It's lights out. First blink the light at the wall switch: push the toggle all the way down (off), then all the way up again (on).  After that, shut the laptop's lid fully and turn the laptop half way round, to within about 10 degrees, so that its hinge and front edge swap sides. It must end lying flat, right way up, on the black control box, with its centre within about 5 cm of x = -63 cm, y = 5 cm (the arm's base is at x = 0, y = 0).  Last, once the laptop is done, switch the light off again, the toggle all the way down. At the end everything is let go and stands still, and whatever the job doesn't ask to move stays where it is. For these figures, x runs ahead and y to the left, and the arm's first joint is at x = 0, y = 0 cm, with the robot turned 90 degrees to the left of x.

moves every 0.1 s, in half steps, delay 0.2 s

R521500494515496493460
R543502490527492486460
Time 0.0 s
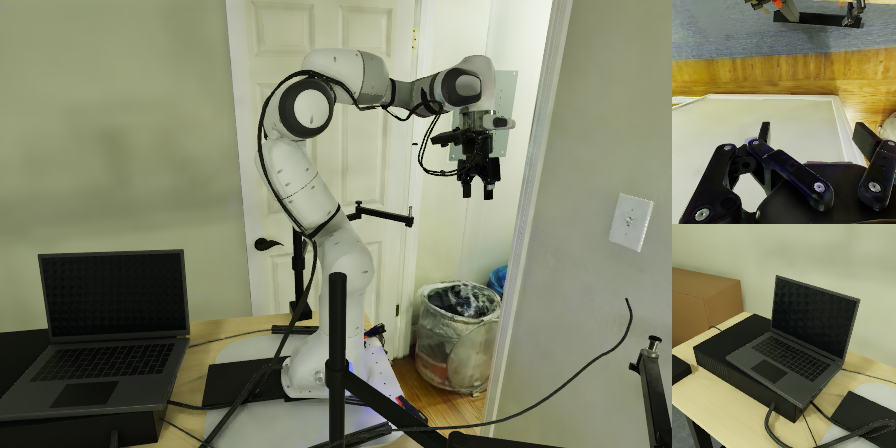C521 R592581496505598478475522594084e480522461

R558502483542490482460
R560502479549488482460
R557500478553490484460
R556500481553492484460
R557500486555496485460
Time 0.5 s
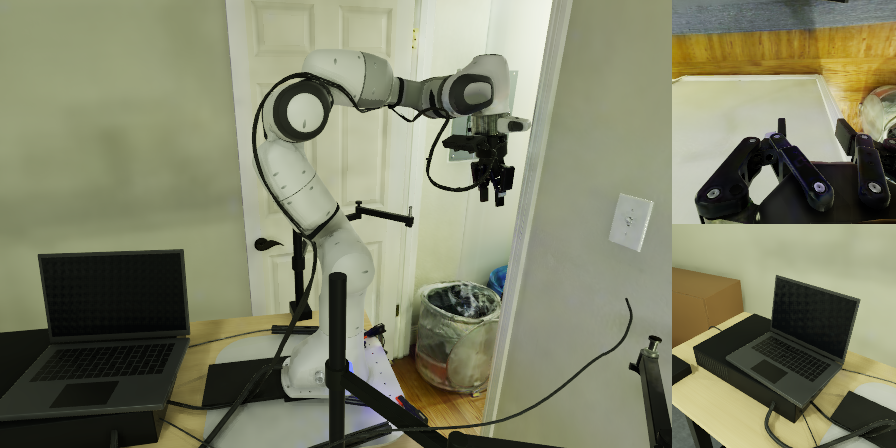C521 R602582493514599497473507596049e479522458

R559500487556500487465
R560500489554504488474
R563500489554506491483
R565500489554510491492
R569500491552512492500
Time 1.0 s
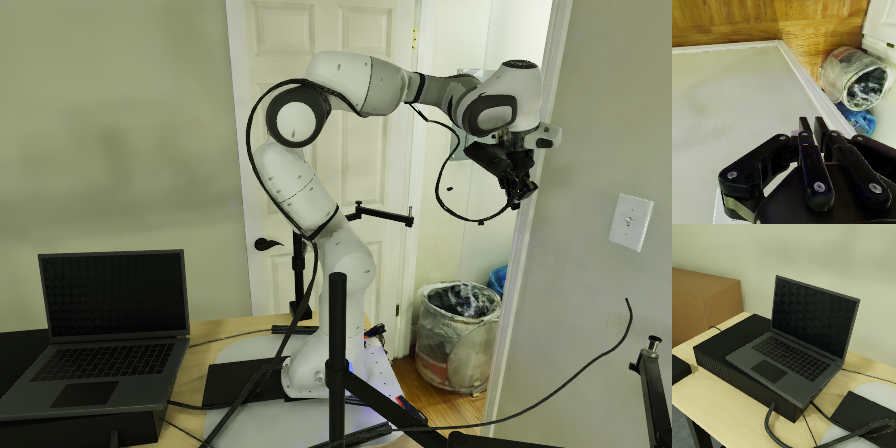C521 R614582489523593530473477594004e480522453

R569500491551516493500
R568500490551518493500
R568500490549520495500
R567500488549522495500
R566498487546524494500
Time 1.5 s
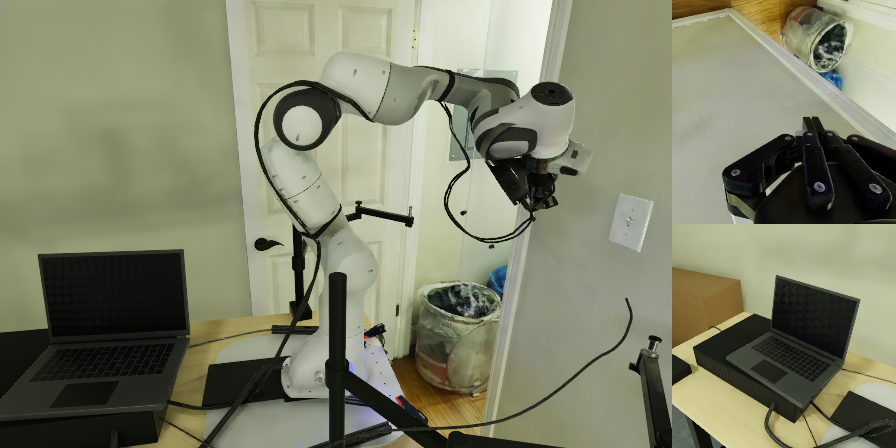C521 R626582486531577555482448584000e486521449

R566498487546528494500
R564498488543530494500
R561498488543532494500
R560500486541532494500
R559500484539534492500
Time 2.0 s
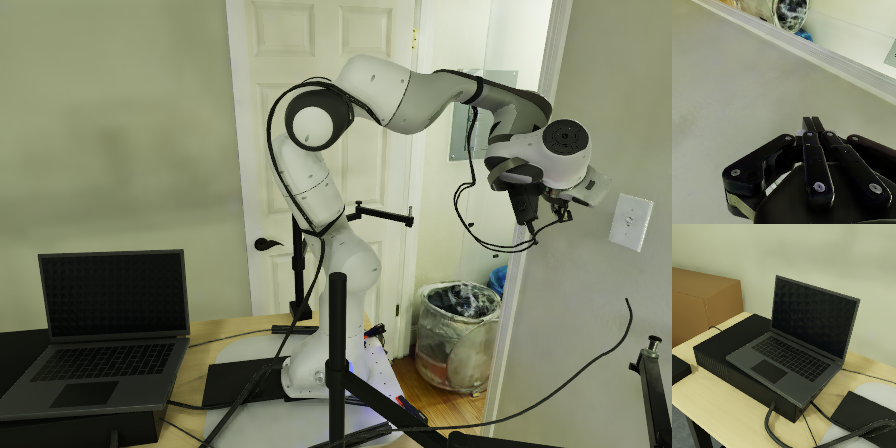C521 R637581483545558569493426567000e492520446

R558500483538536493500
R555500482537536492500
R553500484537538492500
R552502482535538490500
R552502482534540491500
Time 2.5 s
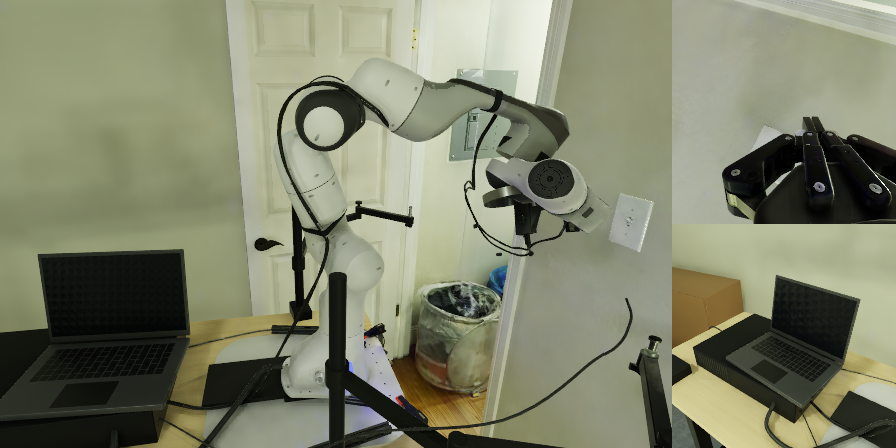C521 R648581480562537569503411545000e497519445

R552504479533540490500
R551502478530542489500
R551502478530542489500
R536502482519530492500
R535502483515528493500
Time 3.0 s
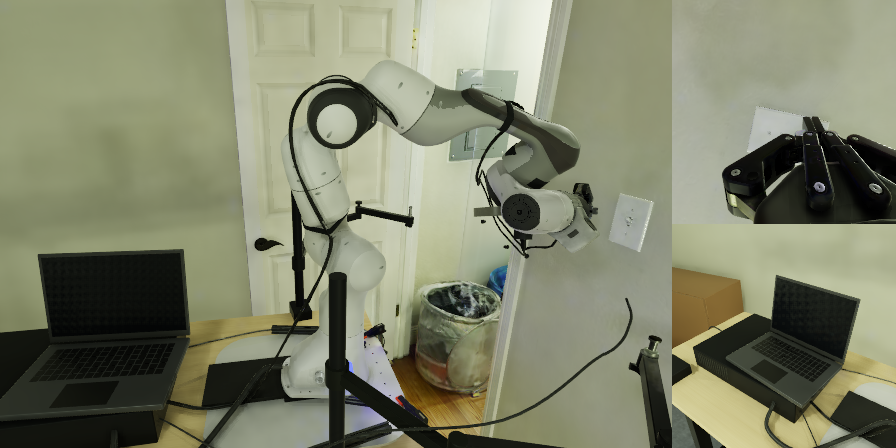C521 R656581478580518557506403522000e501519447

R533498484514528492500
R535496486514528492500
R528496493511520494500
R526496495508518494500
R529492492509518493500
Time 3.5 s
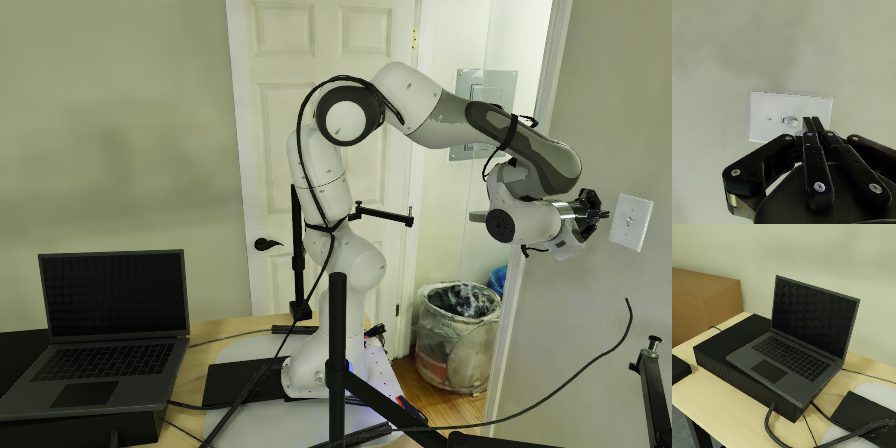C521 R661581475590508543505401509000e505519449

R531492491511522491500
R531494491511522491500
R527496492507518492500
R522496493503512495500
R517494492502508496500
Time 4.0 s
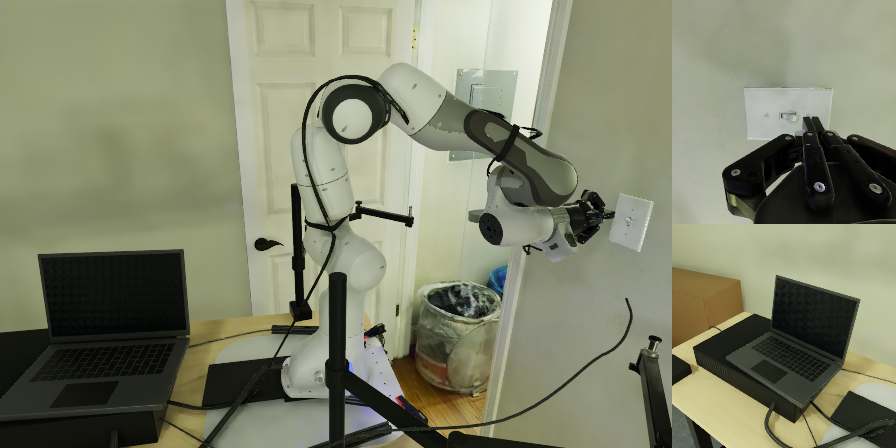C521 R664581474594502533502400501000e507518450

R514492492500506497500
R511492491
R511492491
R511494494
R508498497
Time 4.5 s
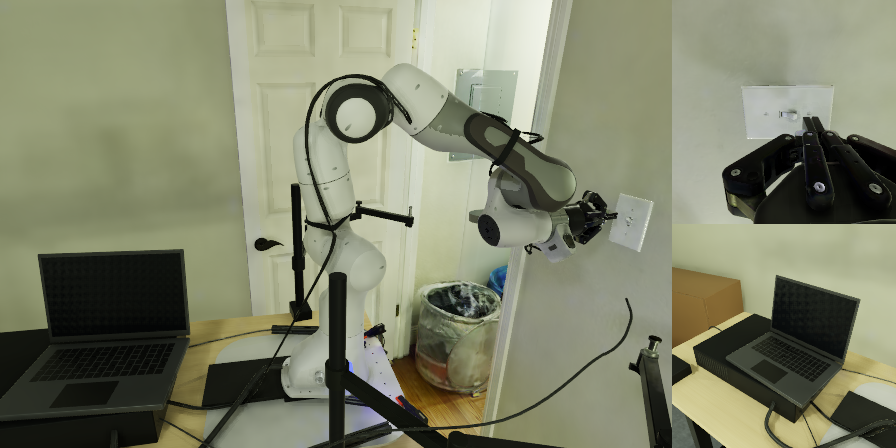C521 R666581474595501530501400499000e509518451

R504500499
hold
hold
hold
hold
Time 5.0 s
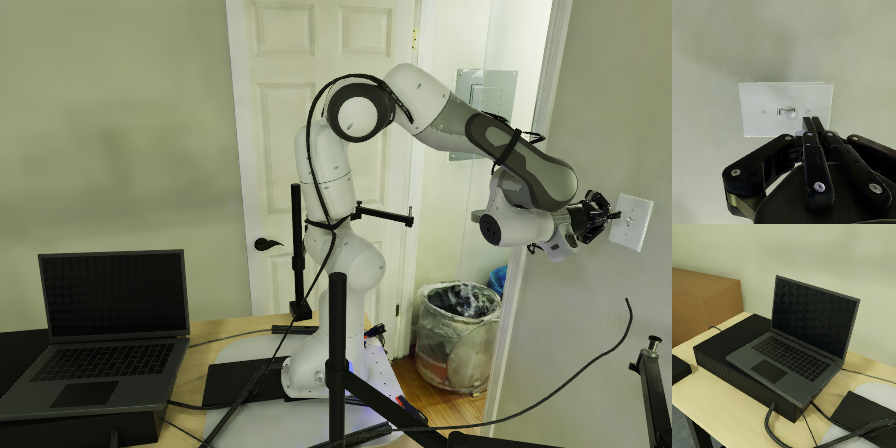C521 R667581473596500529501400500000e510518452

hold
R517492505500498500514
R533488510500498500506
R543486512
R547492514500498500495
R542500515
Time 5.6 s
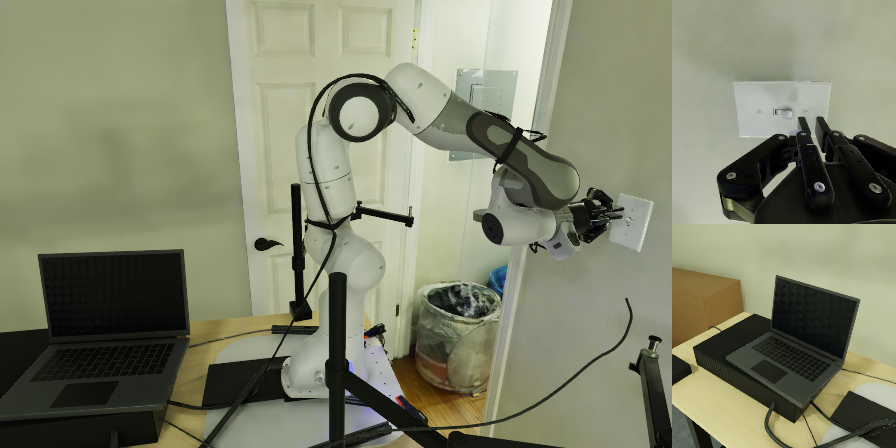C521 R669579473596499528499400500008e511518453

R538506513
R527508512
R522508508
R516508508
R512508506
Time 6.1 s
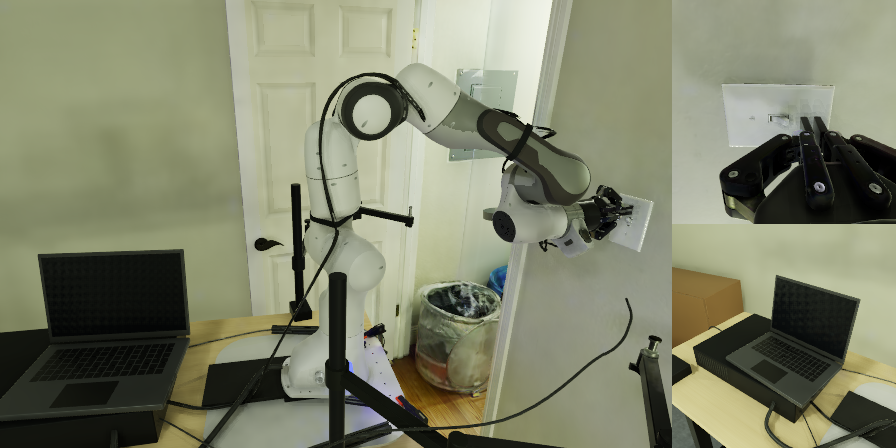C521 R675579475596499529499400502005e516519456

R511508507
R508510507
R507510505
R504510505
R502510503
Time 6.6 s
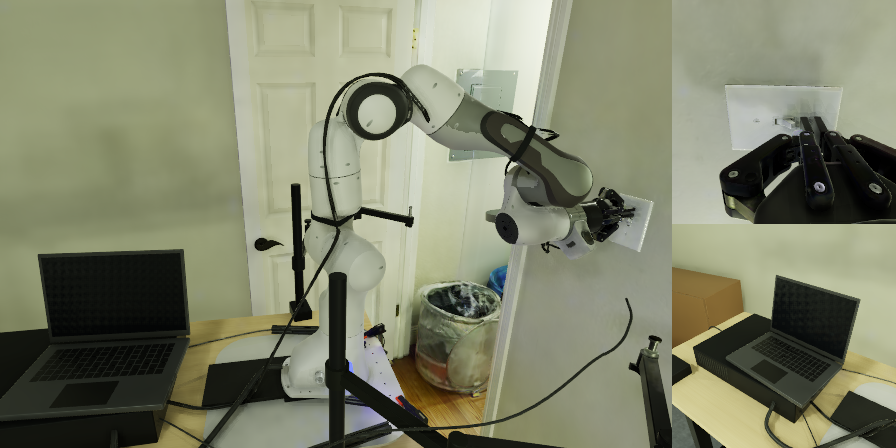C521 R677580476596500529499400502005e518519457

R502506503
R501506502
R501506502
R501506502
R501506502
R501506502
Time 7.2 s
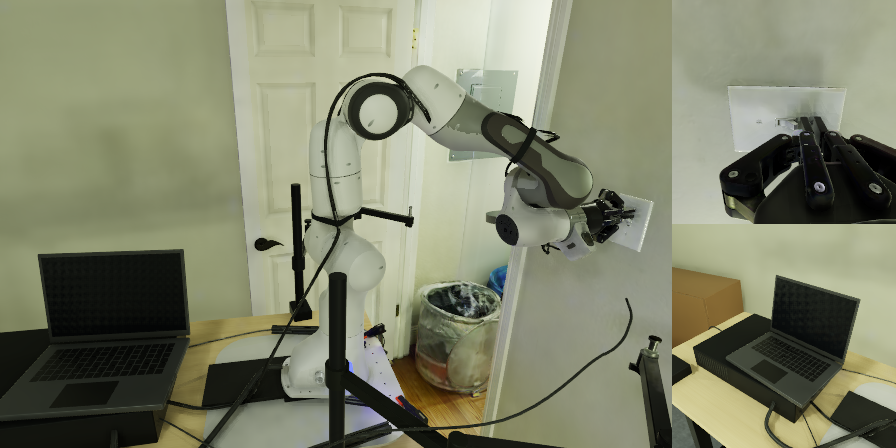C521 R677581476596499529499400502005e519519458

R501506502
R501506502
R501506502
R498520501
R498532501
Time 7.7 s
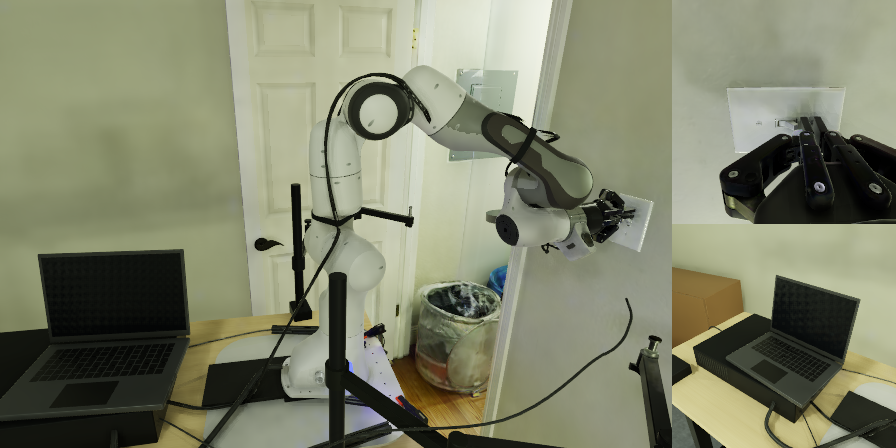C521 R677581476596499529499400500005e519519458

R498532501
R496542501
R496550501
R496556501498500507494
R494558499496500508514
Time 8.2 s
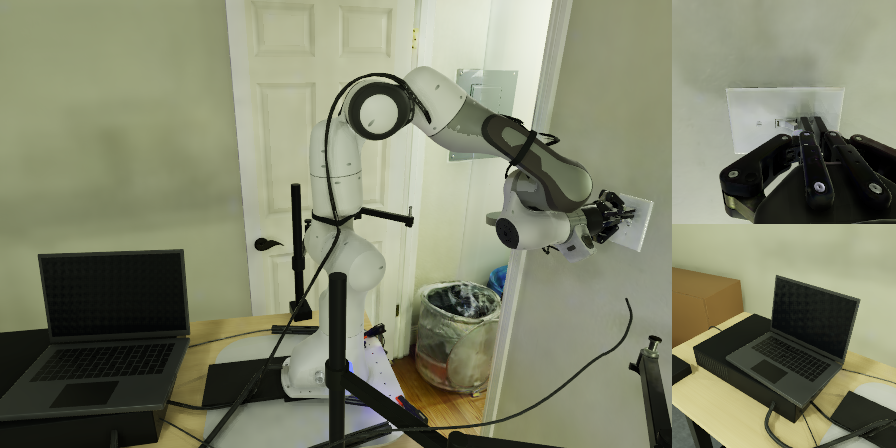C521 R677581476595497530497400499005e519519458

R494562499496502508500
R493566501496502508500
R493574501494502512495
R492584499493502513486
R490584500491502515487
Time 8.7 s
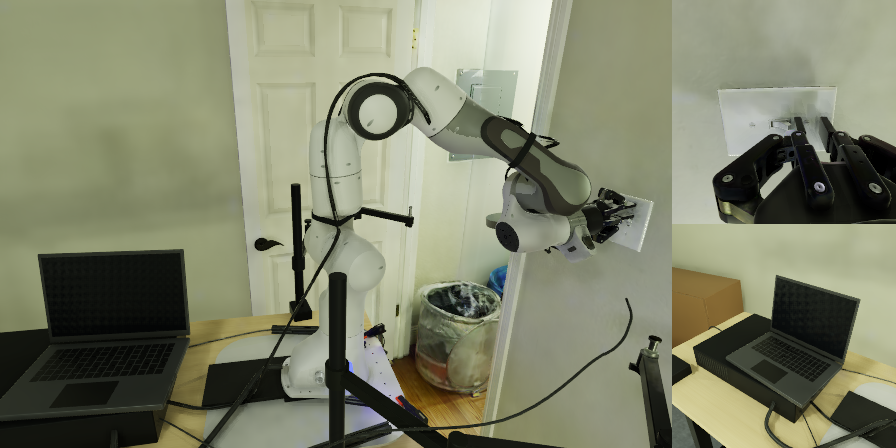C521 R677579476595493530494400497019e519519457

R490572500493502513500
R492562499493502511500
R493548501493500508500
R494530499495502507500
R494530499493502508494
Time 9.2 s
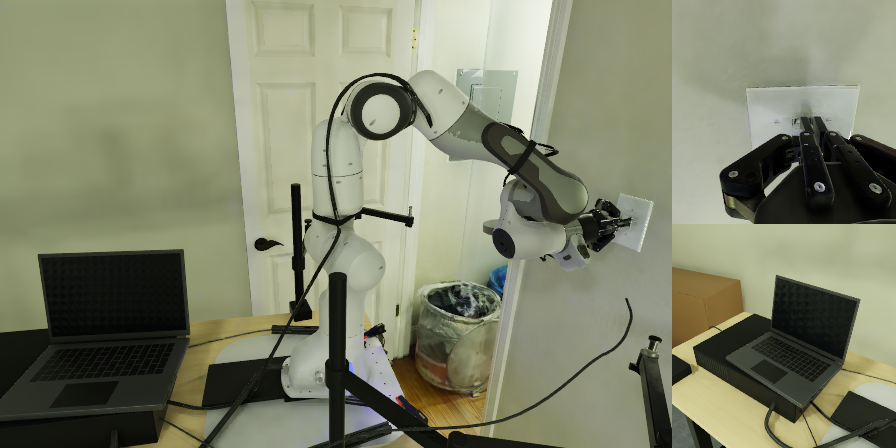C521 R675586475595496530497400497005e520519458

R494532499493502508514
R496530501493502508500
R496528501495500507500
R496536501493500508495
R496544501492502509486
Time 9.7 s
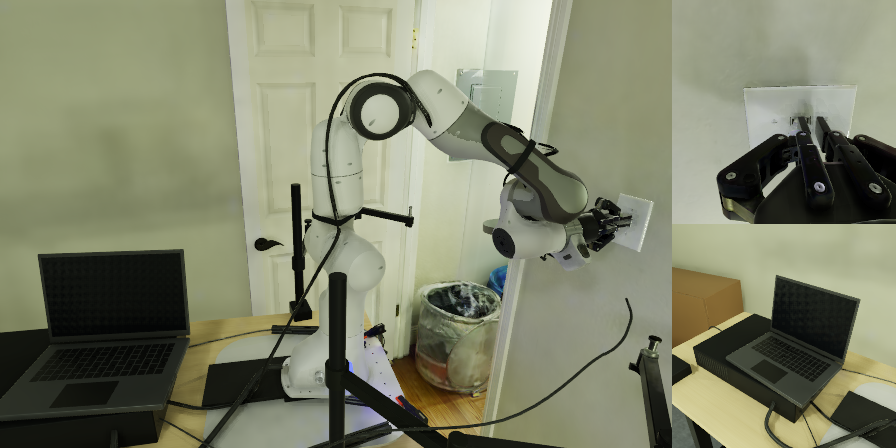C521 R675585475595496530496400497015e520519458

R496544501492502509487
R496536501493500508500
R496530501495500507500
R496530501493500508500
R496530501493500508500
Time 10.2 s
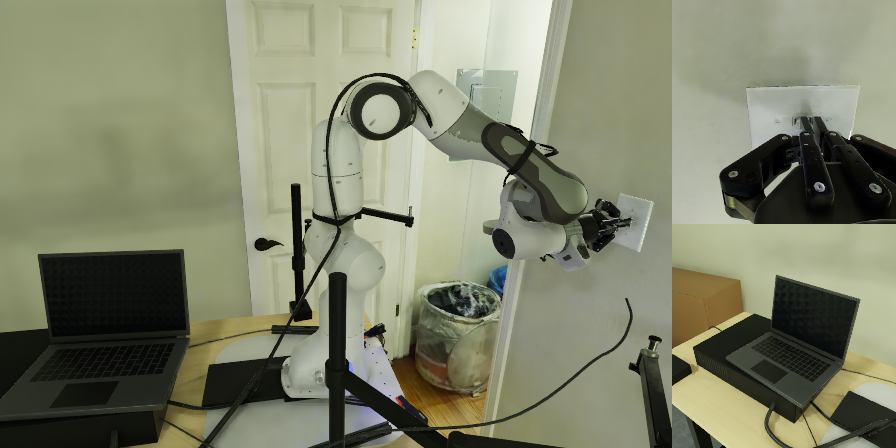C521 R675586475595496530497400497005e520519458

R498510501493500508490
R500488503493500508494
R493488501495500507500
R487482500495500504500
R480488500
R474490500
R472510499
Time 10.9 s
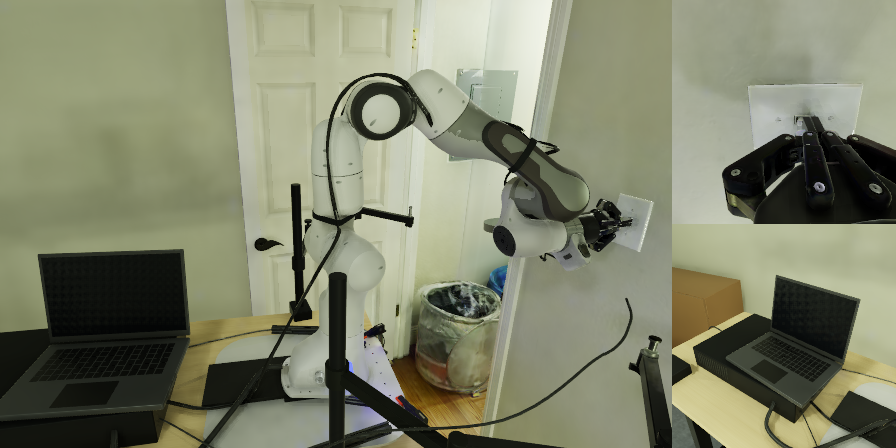C521 R676586475596499529499400498000e520520458

R470530498
R473546498
R477560500
R480558500
R494532502
R503508500
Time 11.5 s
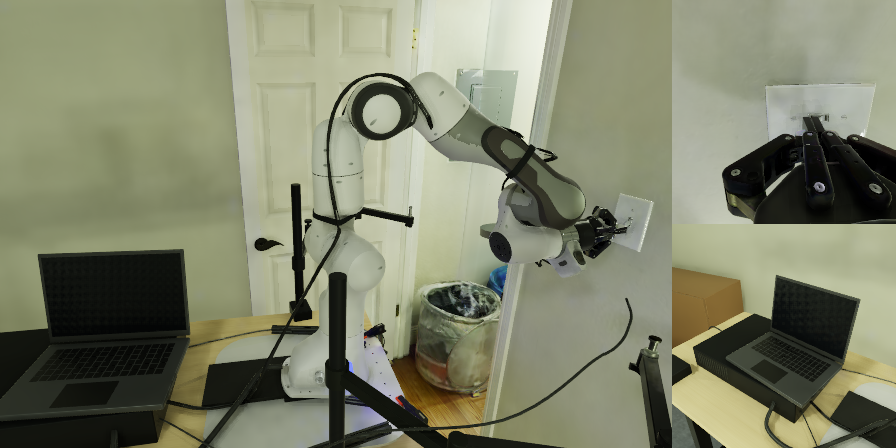C521 R674592475596500529501400498000e521520459

R510492500
R516484500
R516482500
R514482502
R512482503
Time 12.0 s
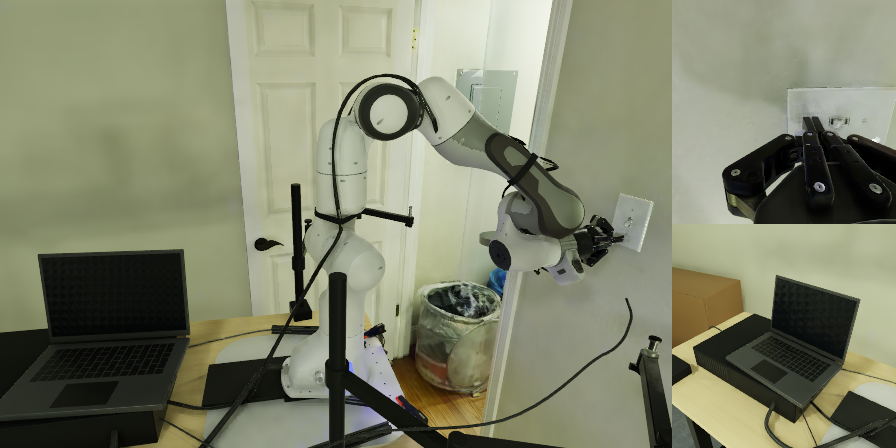C521 R675597476595501530501400499000e524520460

R511480504
R508478504
R507478502
R504478502
R501478502
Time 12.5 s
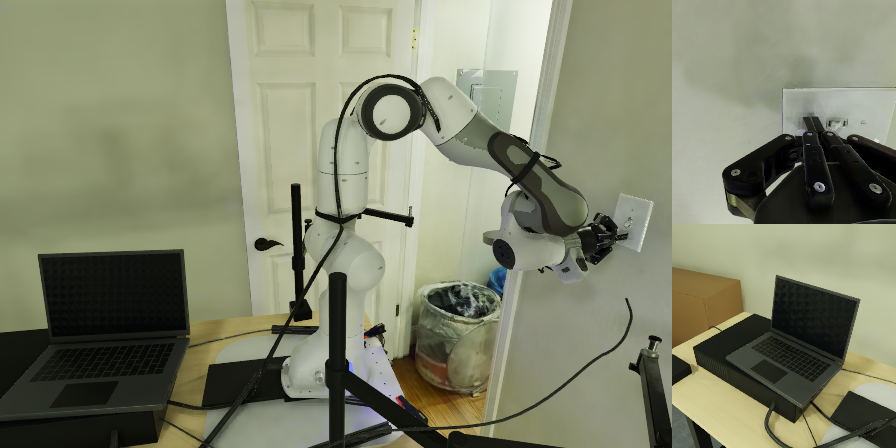C521 R677595476595500530500400499000e526521461

R500480500
R498482501
R497484500
R497486500
R497486500
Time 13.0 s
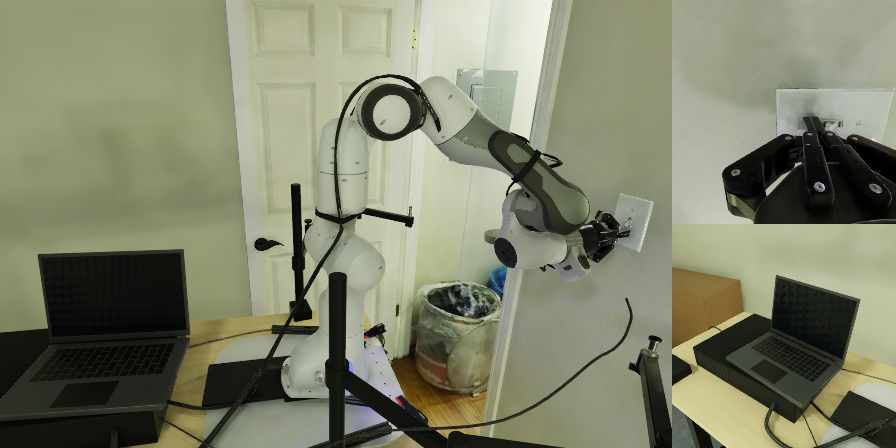C521 R677594476595499530499400499000e526521461

R497488500
R496486501
R494486499
R496488498
R496492498
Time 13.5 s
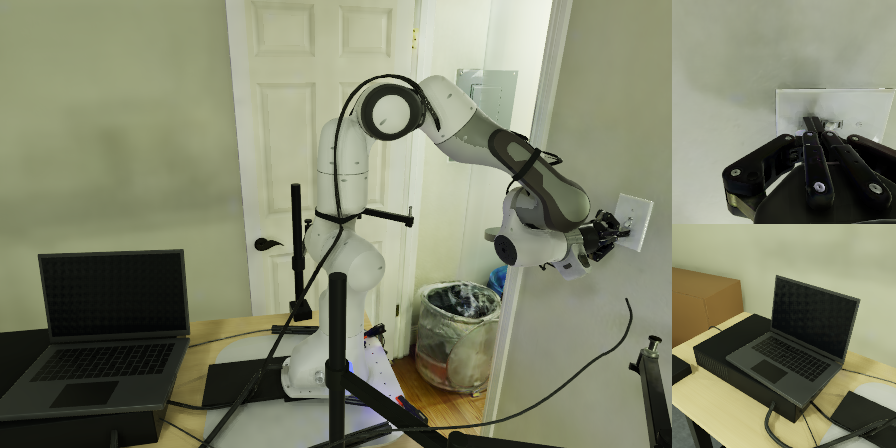C521 R677593476596500530501400500000e525521461

R498494497
R498494497
R498494497
R498494497
R498494497
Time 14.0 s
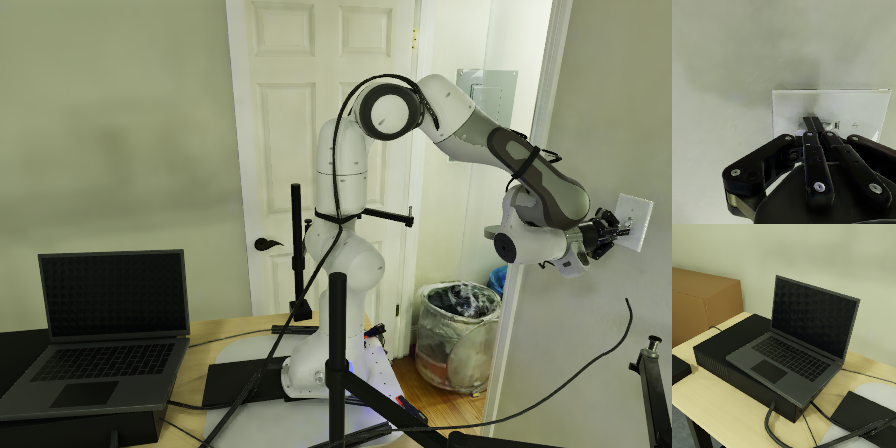C521 R677593476596501529501400500000e525520461

R498494497
R499494498
R499496498
hold
hold
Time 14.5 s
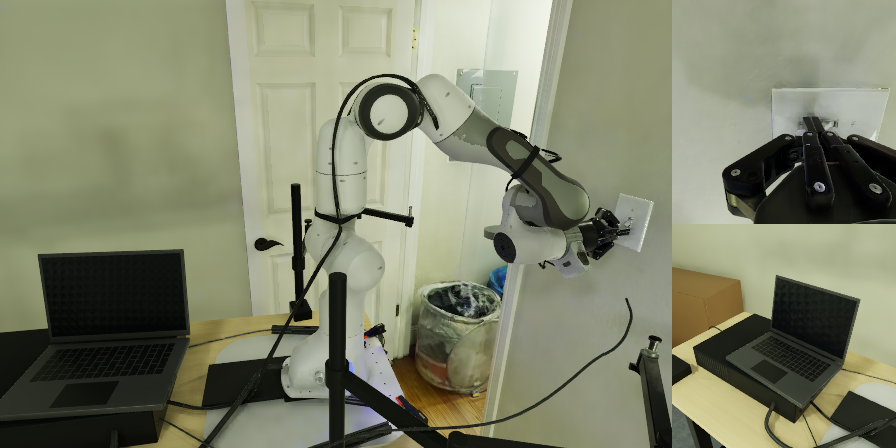C521 R677592476596501529501400500000e524520460

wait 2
R502486503
R502472503
R505460503
R505446503
R507444505
R509444505
R512450506
R513468507
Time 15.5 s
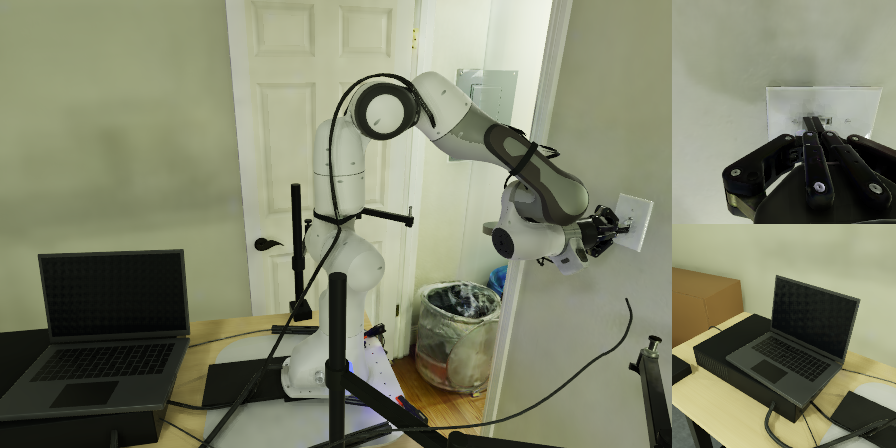C521 R676590476596501528501400500000e522520459

R513476507
R512476506
R511476507
R511476507
R511476507
R511476507
R511476507
R509476505
R509476505
R511476507
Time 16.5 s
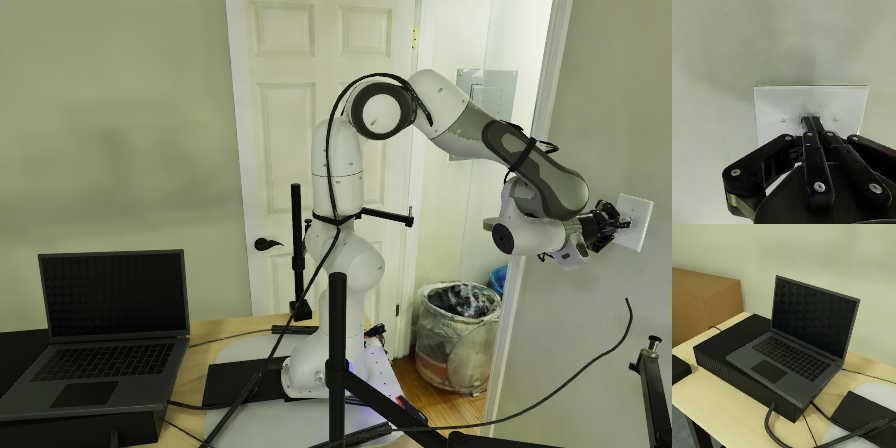C521 R676587475596501528501400499000e520520459

R511476507
R511476507
R511476507
R509494505
R509512505
R497512502
R487512500
R482508496
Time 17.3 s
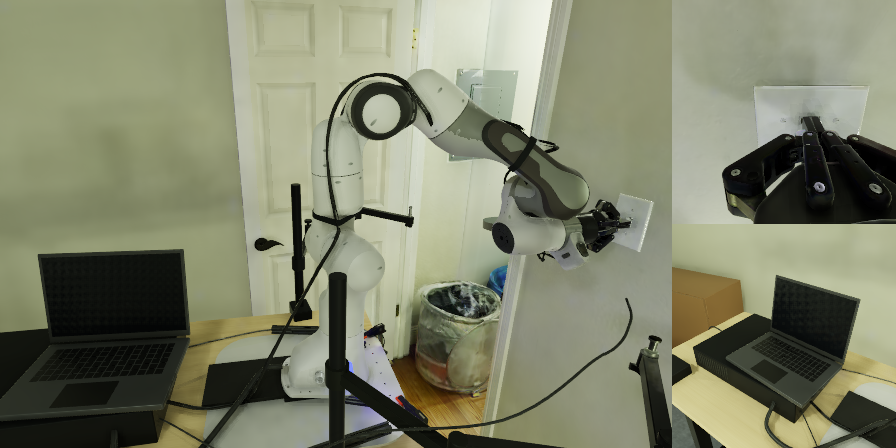C521 R676587475596501528502400500000e520519458

R476506496
R453496489
R431486483
R405474476498498501540
R384480472498498507540
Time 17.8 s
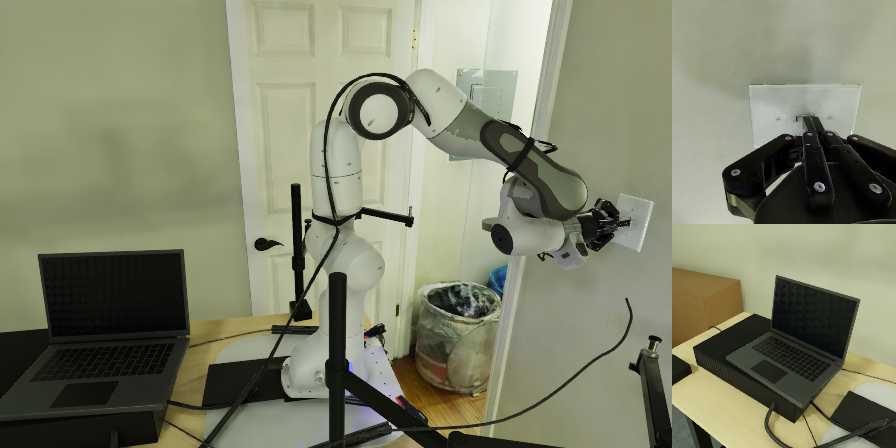C521 R674584475596498528499400499000e517519457

R375478473497498510540
R377470477497496510540
R405492488497496510540
R435518498497496510540
R459548506499496511540
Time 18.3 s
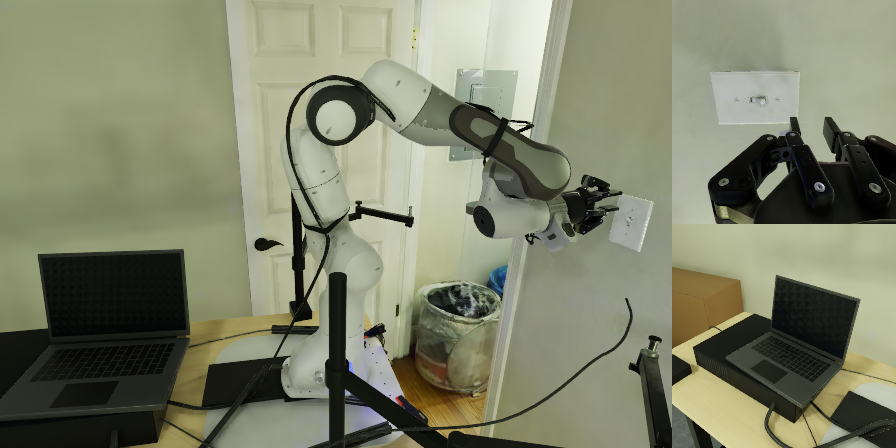C521 R660569469596496528496400499032e499519449

R477566510497496512538
R487574510495496514529
R491570507495498514521
R494560505499498511513
R500540503499500508500
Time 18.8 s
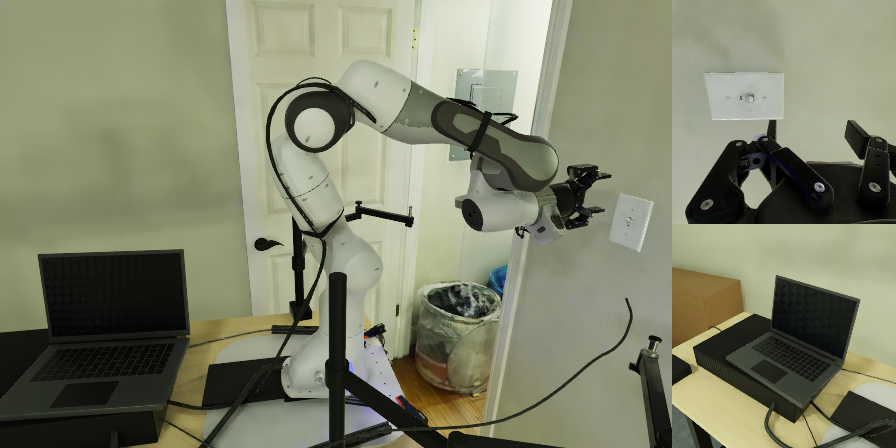C521 R654567468596496529496400499075e491520445

R503518500
R503504498
R503496498
R503492498
R502492499
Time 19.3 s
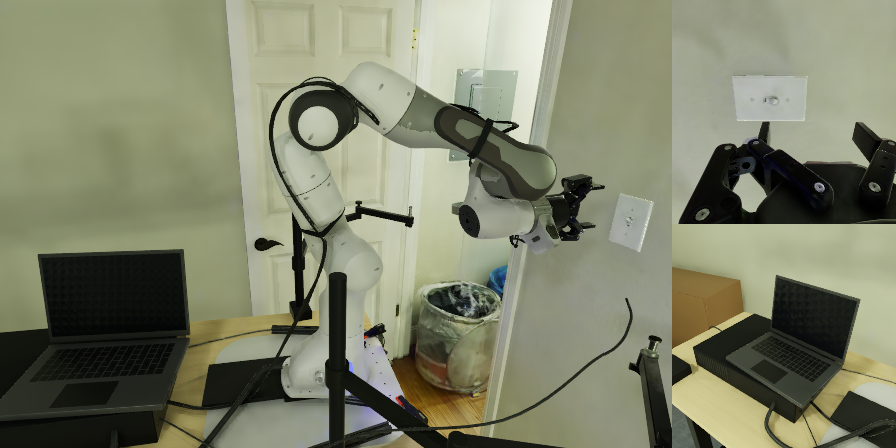C521 R653574469596501529500400501084e493520446

R503492500
R501494502
R501496502
hold
hold
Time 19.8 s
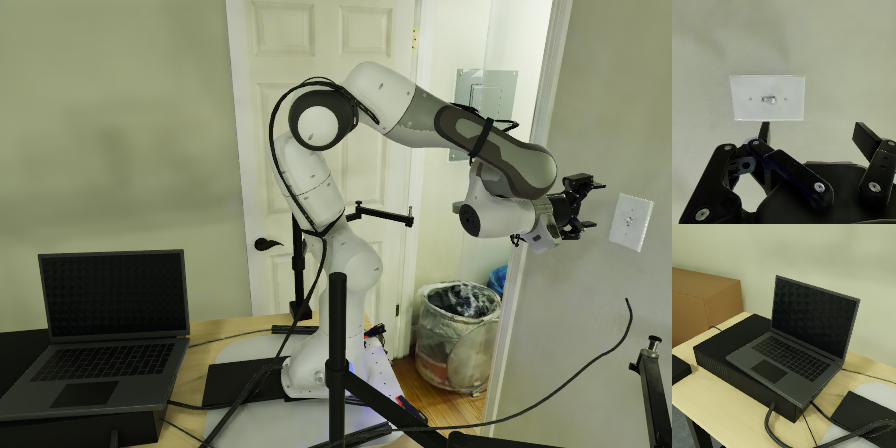C521 R654573469596500529500400500084e493520446

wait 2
R501492517500494497500e502500499
R500468568500482490500e504500502
R495434649501460482500e508498504
R474396746502434473500e515498506
R475416708502446480500e512498503
R440402761503430478500e517496505
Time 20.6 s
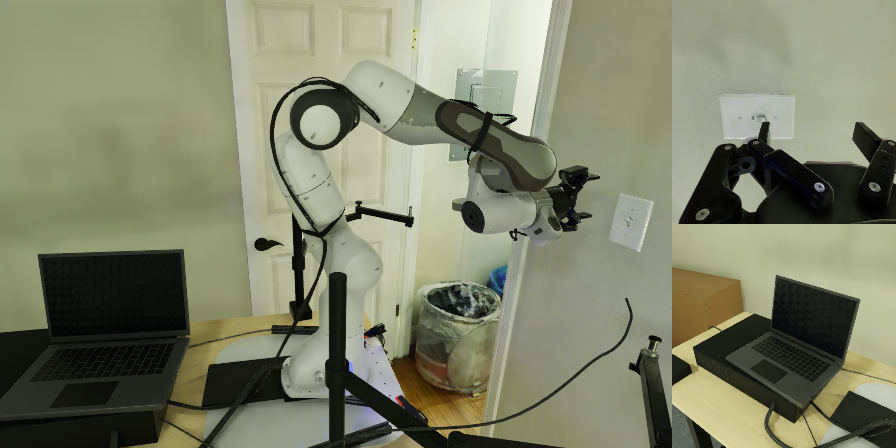C521 R653568480592496539496400500084e493520447

R386390815504410476500e519496508
R400414751505426481500e518496506
R336412796502408483500e520496512
R379444696501436489500e517496509
R302438747499412488500e520496512
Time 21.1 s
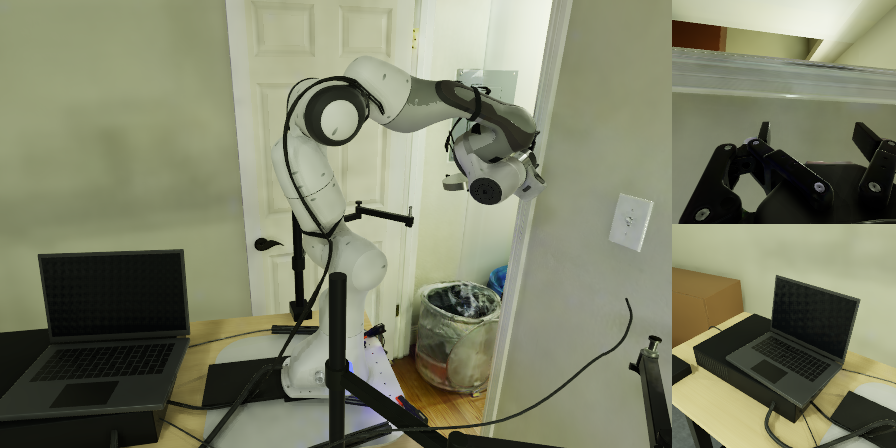C521 R638549532562485577483402494084e494519448

R352458672501436492500e517496509
R263454716497410492500e517496512
R324470648496434495500e516498510
R241472672490412497500e515496513
R312482614493436498500e513498510
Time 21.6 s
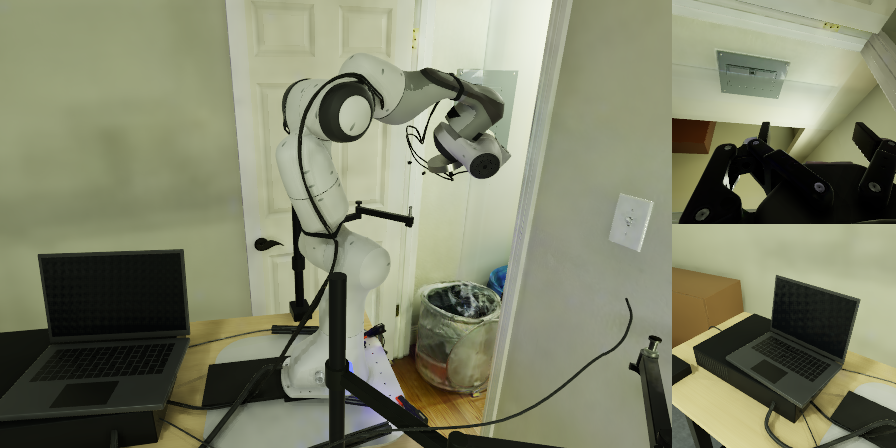C521 R604539572517484597482402488084e495519449

R240486622488418497500e513498513
R199496606480408498500e511498514
R262500575484428500500e510498513
R265506554482432499500e510498513
R299508528483440498500e510498510
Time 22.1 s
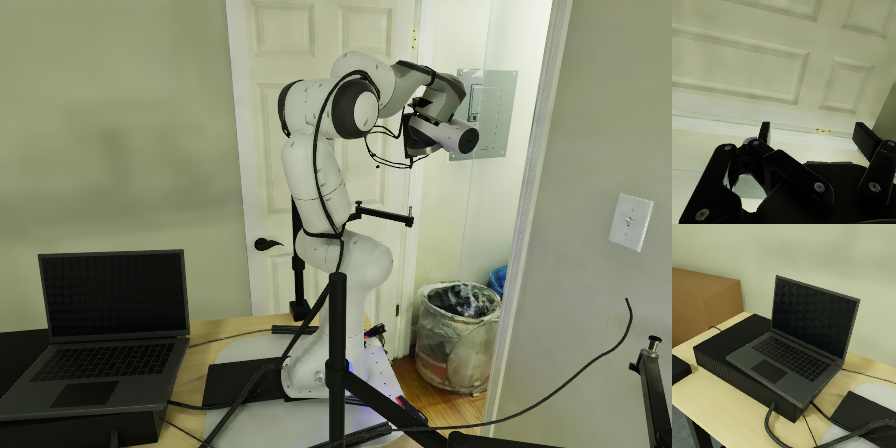C521 R557537596468494595486402489084e496519451

R339508512486448498500e510498510
R400504505492466499500e510498510
R453500499498480501500
R483498495501488502500
R491496495501490502500
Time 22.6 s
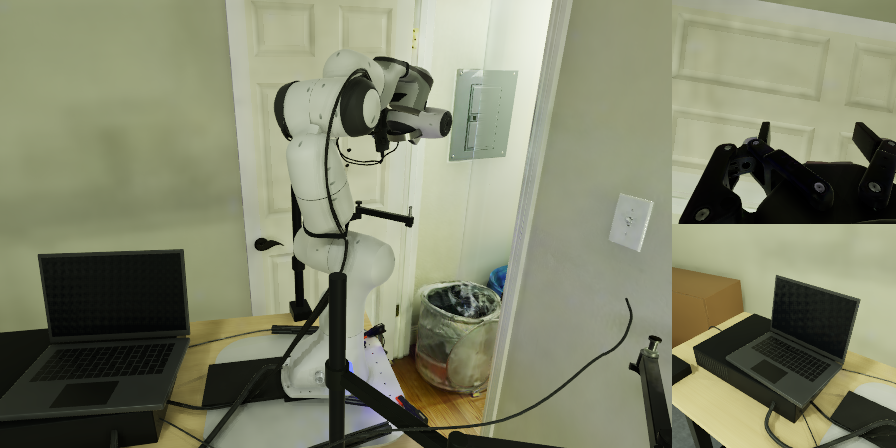C521 R525539602442504581486401496084e496519452

R492496493501490502500
R492494493502492503500
R495494494502494503500
R499496496
R499498498
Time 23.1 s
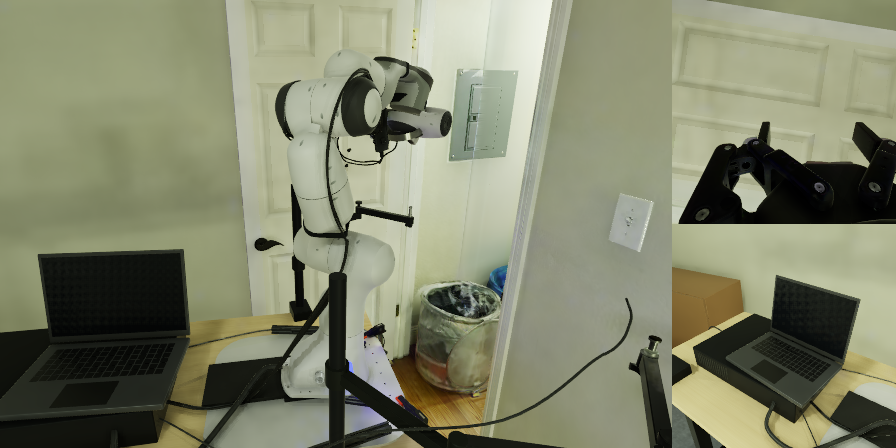C521 R524539602440504580487401495084e497519452

hold
hold
hold
hold
hold
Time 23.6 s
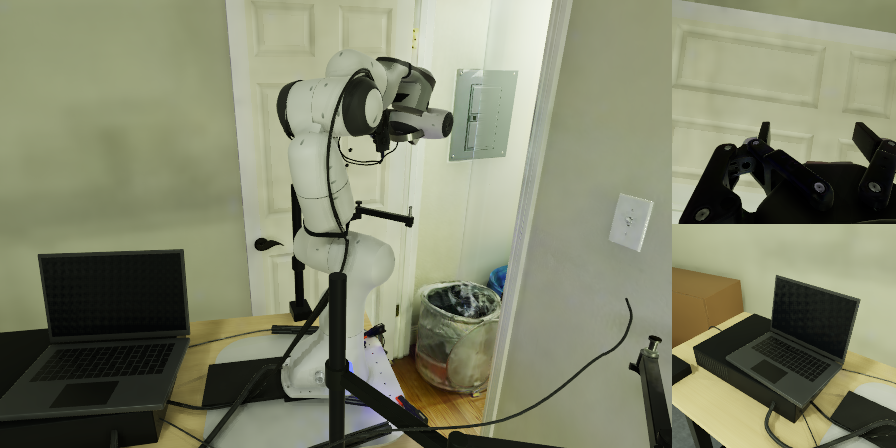C521 R524538602438503579488401495084e497518453

hold
R490500500499498498500e500500500
R457504506495490497500e504500502
R406510510489478496500e508498504
R349518512482464494500e515498509
R294524509475450491500e518498514
